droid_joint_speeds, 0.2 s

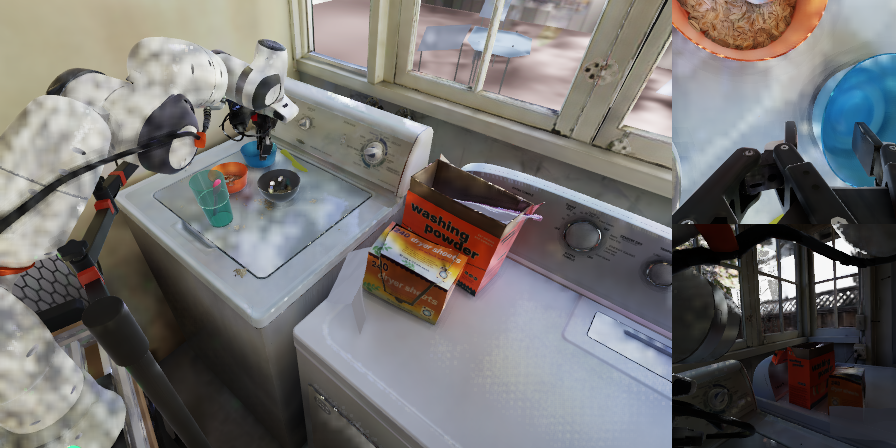R joints 25 52 17 -65 2 120 50, 604 509 81, -10 26 -96, 28 93 22, 42. Camera 235 -459 685, 41 62 -67, 83 -56 0

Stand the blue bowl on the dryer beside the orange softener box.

[0.04, 0.12, -0.02, 0.04, 0.00, 0.08, -0.01, 0.54]
